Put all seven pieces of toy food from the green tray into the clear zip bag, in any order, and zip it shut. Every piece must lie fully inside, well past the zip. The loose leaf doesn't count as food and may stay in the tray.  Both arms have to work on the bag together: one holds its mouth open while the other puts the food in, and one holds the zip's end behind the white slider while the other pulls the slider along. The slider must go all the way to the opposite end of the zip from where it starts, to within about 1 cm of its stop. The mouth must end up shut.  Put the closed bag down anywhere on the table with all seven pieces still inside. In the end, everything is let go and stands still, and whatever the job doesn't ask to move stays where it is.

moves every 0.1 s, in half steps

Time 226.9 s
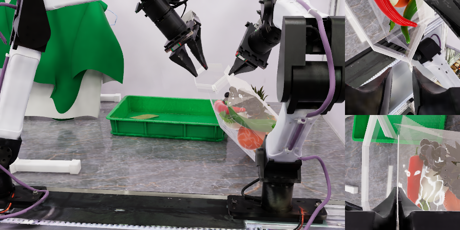C520 R536560494463556575585553502001 L516558480563577501574440470024

R480486476485492500499 L451536488508586512500
R481500477487494501499 L455524488507570509500
R483508478486494503500 L460510488504558506500
R485514479488496504500 L464504487502538505500
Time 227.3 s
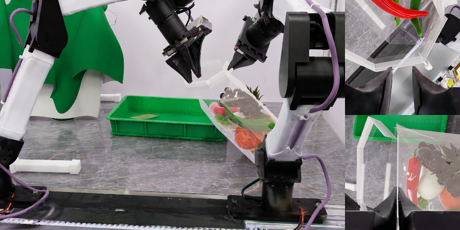C520 R535557493463557573586552503001 L513562479558580486564444447024

R487512479490496504500 L470504488498524504500
R486512481490498504500 L477502493497514503500
R486512481490498504500 L480498496496510500500
R490512483490498504500 L482498497496508500500
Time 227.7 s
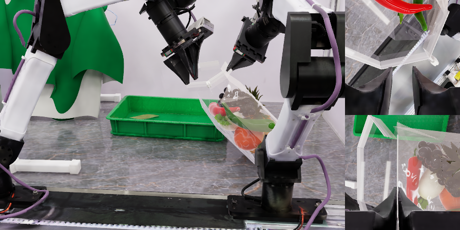C520 R534558493462558572586551503001 L511563478556581483561446443024

R495510487491500505500 L486498498496506500500
R497506492494500504500 L487498499
R496504494 L493498497
R497502497 L495496496
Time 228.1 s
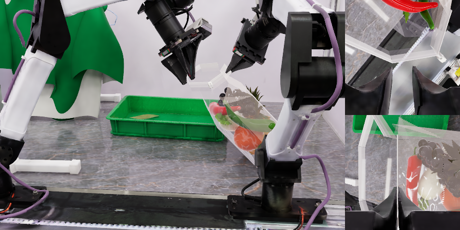C520 R534559491462560570585552502001 L510563479555581480560445442024

L499496497
hold
hold
hold
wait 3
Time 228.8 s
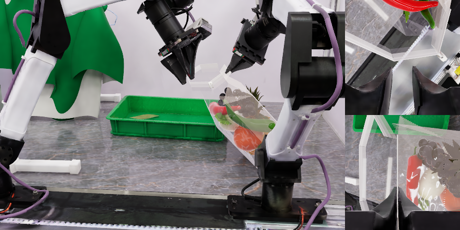C520 R533559491461560570585553501001 L509562478555581479560445442024

hold
hold
hold
R513494501500500494500
R523488501502500486500
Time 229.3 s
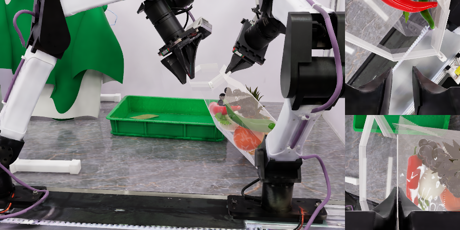C520 R533559491461561569585553501001 L509562478555581479560445442024

R545476501501500472500
R568468502502500458500
R584464507500504448500 L505500504504494495500
R593466506500508444500 L508500506509490493500
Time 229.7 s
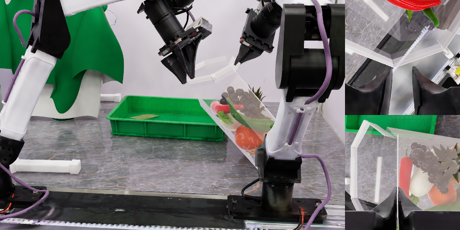C520 R540553491469565570591542502001 L510563478555581480560444442024

R598468510499514441500 L519500512522480483500
R599468513499518441500 L526492515534472475500
R601466523498528443500 L534478523545466465500
R604464532499534445499 L548462524553462457500
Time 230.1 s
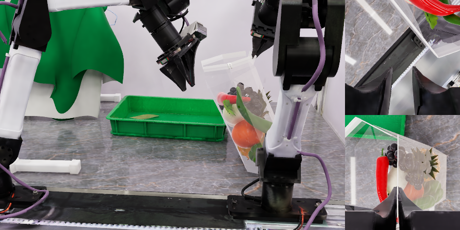C520 R550549493488572568597523494001 L510566479561579495563448443024

R602468547498544452499 L558460533554460453500
R603472556499554456499 L559468540553456455500
R599476563499560461499 L560472544553454455500
R598478567499566465499 L557472545552454454500
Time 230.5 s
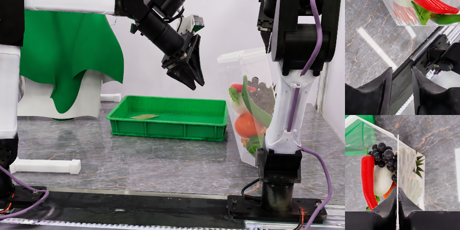C520 R561547500511576564596508474001 L516566482571567522564451440024

R599480565501568466499 L553464544552454452500
R600482561501572466499 L551456545553452451500
R587500547502560468499 L546448545554452449504
R573514533501550472499 L542444544555452447500
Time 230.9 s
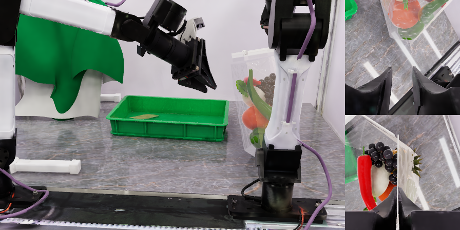C520 R570548510533576556587499450001 L523567485574548547566455440026

R554532516501536472499 L537442541555452447500
R538544514499524471499 L532444542554450449500
R526548515495516470499 L532452542553450451500
R520538515496512468499 L530472538552450454500
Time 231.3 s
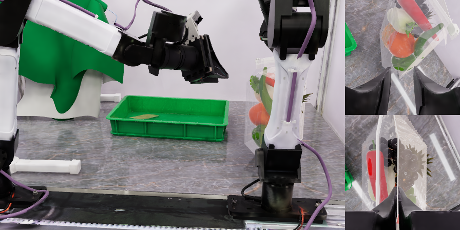C520 R571556511541576550582492444002 L530562489571518568567454442027

R523516512499510471499 L532490526549452460500
R528506512502512475499 L536494513546454463500
R531502509502512479499 L546500482534466471500
R530500506501512481499 L556498458523476477500
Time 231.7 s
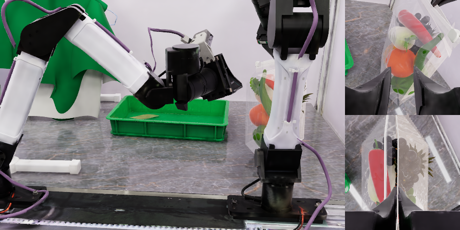C520 R571557511545574550582489443002 L539568489560496580572459444027

R528502505499510482499 L546480456513484479500
R528502505499508482499 L532474464508488482500
R526502506501508483499 L510482482503490488500
R520500504500506485499 L498494495502492494500
